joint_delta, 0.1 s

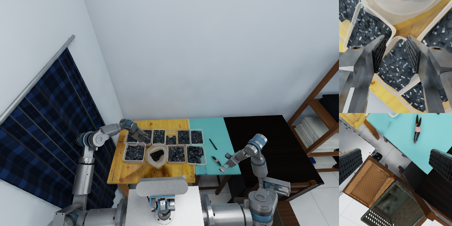R joints 143 -48 -95 -117 72 140 1, 343 -393 251, 23 7 -97, 62 -78 9, 92. L joints -26 95 -123 65 21 39 116, 635 151 127, 19 -31 -93, -52 77 -37, 31. Camera -129 -25 1336, 66 -1 -75, -4 -100 -1

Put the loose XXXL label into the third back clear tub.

L463499505556534541573506
